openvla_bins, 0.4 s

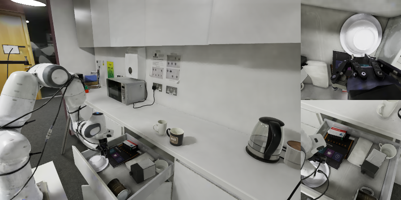R -339 410 1085, 2 94 34, -80 -19 57, 47. Camera 578, 2 -95 -30

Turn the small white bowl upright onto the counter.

136 127 136 128 128 128 135
